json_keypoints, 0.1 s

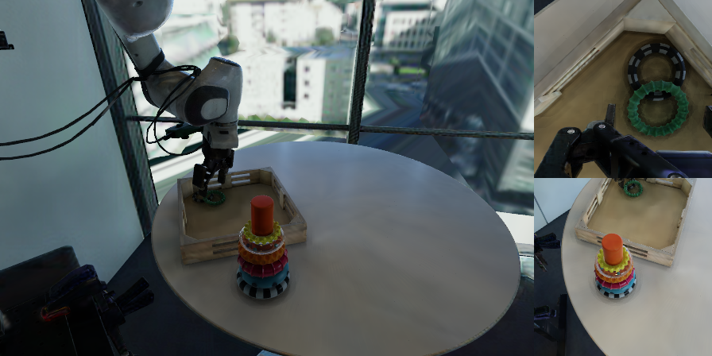R 550 251 46, -11 19 -98, 91 41 -3, 80. Camera 204 -437 487, 54 69 -48, 78 -63 -1
{"arm": {"points": [563.7, 228.0, 162.6, 504.4, 230.5, 47.0, 595.8, 271.1, 44.3]}}

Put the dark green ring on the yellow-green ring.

{"arm": {"points": [564.2, 226.3, 149.2, 507.0, 227.4, 32.6, 597.9, 268.2, 30.9]}}
